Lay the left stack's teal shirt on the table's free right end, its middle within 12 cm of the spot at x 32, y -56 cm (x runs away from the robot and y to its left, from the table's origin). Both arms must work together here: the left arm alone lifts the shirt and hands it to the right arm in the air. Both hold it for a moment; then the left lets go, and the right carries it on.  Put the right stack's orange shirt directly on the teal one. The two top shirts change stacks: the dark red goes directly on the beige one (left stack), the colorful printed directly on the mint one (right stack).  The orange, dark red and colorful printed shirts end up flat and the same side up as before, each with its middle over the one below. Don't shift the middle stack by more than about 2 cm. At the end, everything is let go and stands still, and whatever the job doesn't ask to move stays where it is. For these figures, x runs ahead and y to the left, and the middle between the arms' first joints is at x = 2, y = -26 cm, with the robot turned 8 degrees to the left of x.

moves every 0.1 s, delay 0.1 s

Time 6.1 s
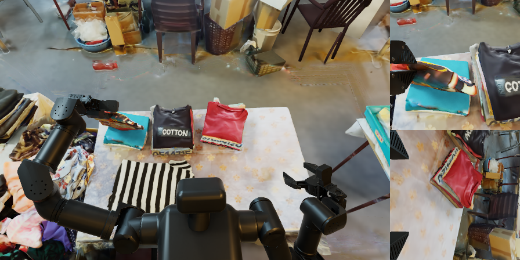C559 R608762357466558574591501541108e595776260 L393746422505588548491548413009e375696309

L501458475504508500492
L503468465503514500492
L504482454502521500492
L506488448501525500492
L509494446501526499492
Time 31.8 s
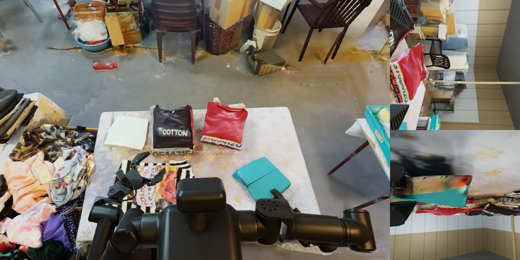C559 R598810342452515586493401514019e633716279 L459760370571500571571500429108e402769241

R502506495
R501503498
hold
hold
hold
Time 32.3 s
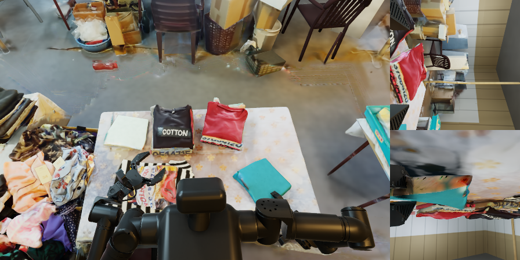C559 R599812340452517586492401515019e633718281 L459760370571500571571500429108e402769241

R501500499499500499521
R501499499499500499521
R501497498498500499518
R501498497497500499508
R505499491495500497500
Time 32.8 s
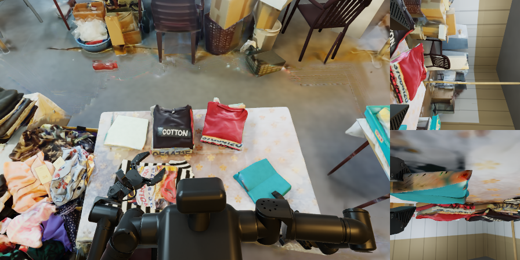C559 R599812340453519586491402517038e633715278 L459760370571500571571500429108e402769241

R508502486493500496500
R513501479492500495500
R515501475490500494500
R513490478491500495500
R510479484493500496500
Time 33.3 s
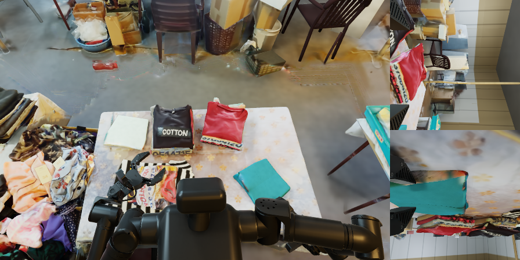C559 R604812331454535582484406530039e631706271 L459760370571500571571500429108e402769241

R500467502496502498500
R492459517498503501500
R481461535499506505500
R476469544497508507500
R467475551496510509500
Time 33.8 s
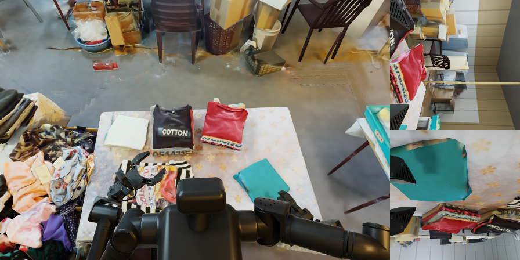C559 R601797338460540582488408539039e625691264 L459760370571500571571500429108e402769241

R466479554496511509500
R464479556496511510500
R464479557496511510500
R462479558497510511500
R460478558497510511500
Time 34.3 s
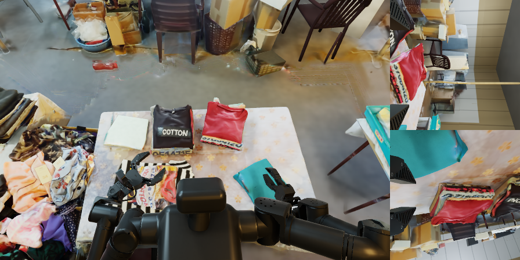C559 R586789365472543586514413547039e626692265 L459760370571500571571500429108e402769241

R461479557497510510500
R458478556497509510500
R458482552495508508500
R457483549493507506500
R456488544488503500500
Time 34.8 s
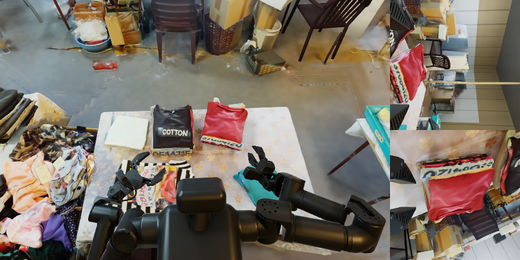C559 R571784391484550585538423552039e632710283 L459760370571500571571500429108e402769241

R456491541484500495500
R458494539481499493500
R457496537479498492500
R458500535478498491500
R459504532477499491500
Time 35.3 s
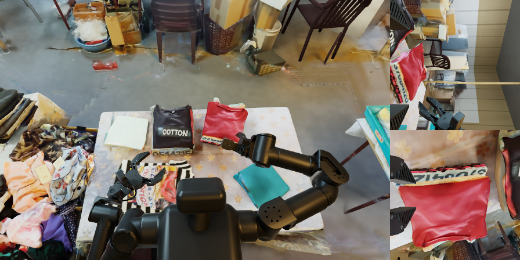C559 R552787407494580560531444577039e619720329 L459760370571500571571500429108e402769241

R462507528477500492500
R466508527478500491500e430457547
R477505521485500493500e444457529
R489499519492500494500
R498499509496501497500
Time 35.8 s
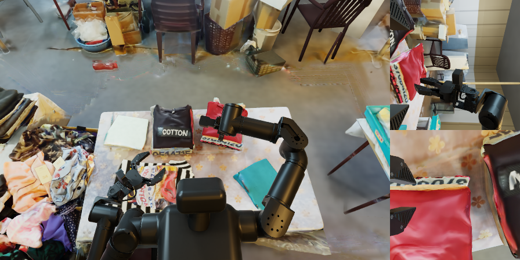C559 R535792418504596527525473593039e590708356 L459760370571500571571500429108e402769241

R499499505
R501499501
hold
hold
hold
R500507499
